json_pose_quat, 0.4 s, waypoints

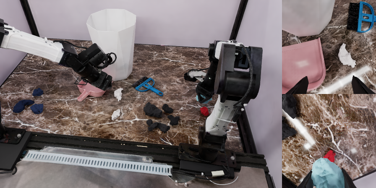R 231 -396 87, 7 11 -99, 83 -56 0, 44. L 275 39 82, 47 -25 -84, -44 -90 2, 71. Camera -486 -221 767, 72 9 -69, 12 -99 0
{"right": {"position": [0.231, -0.396, 0.087], "rotation": [0.032, -0.881, -0.468, -0.055], "gripper": 0.044}, "left": {"position": [0.275, 0.039, 0.082], "rotation": [0.074, 0.936, -0.215, 0.269], "gripper": 0.071}}

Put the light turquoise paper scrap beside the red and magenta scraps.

{"right": {"position": [0.261, -0.449, 0.074], "rotation": [0.043, -0.865, -0.494, -0.070], "gripper": 0.037}, "left": {"position": [0.279, 0.006, 0.081], "rotation": [0.048, 0.944, -0.185, 0.268]}}
